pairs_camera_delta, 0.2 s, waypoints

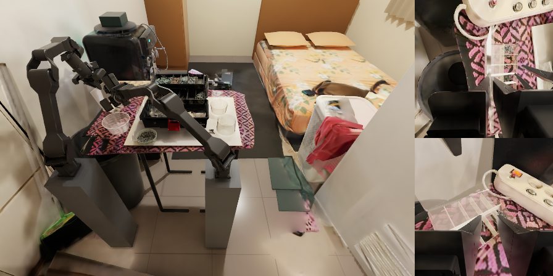R -476 -212 1045, -46 -12 88, 76 -58 31, 21. L -575 -267 1027, 32 58 75, 93 -3 -36, 1. Camera 628, 0 -71 -70

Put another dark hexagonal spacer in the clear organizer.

R: position x=+3 y=-4 z=-11 rotation rx=-0.1 ry=+0.2 rz=+0.0 grip=-1 | L: position x=+0 y=+0 z=+0 rotation rx=+0.0 ry=+0.0 rz=-0.1 grip=-1
